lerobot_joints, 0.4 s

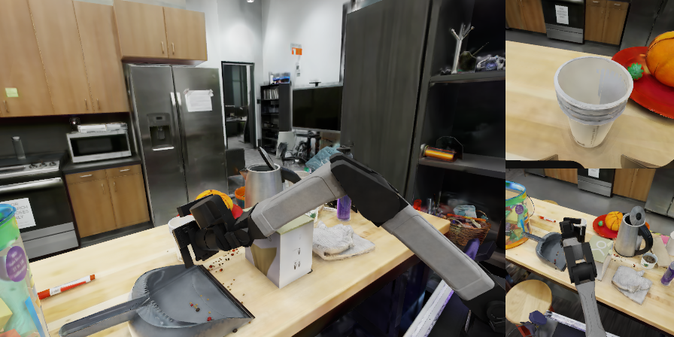R joints 34 138 104 7 29 11, 567 292 41, 91 3 -40, 5 -100 5, 72. Camera 5 548 449, 74 -62 -27, -65 -76 -4
{"j1.pos": 34.1, "j2.pos": 138.0, "j3.pos": 103.6, "j4.pos": 6.9, "j5.pos": 29.4, "j6.pos": 11.3, "grip.pos": 98}

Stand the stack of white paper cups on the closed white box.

{"j1.pos": 34.1, "j2.pos": 137.7, "j3.pos": 103.8, "j4.pos": 9.2, "j5.pos": 30.6, "j6.pos": 12.7, "grip.pos": 100}
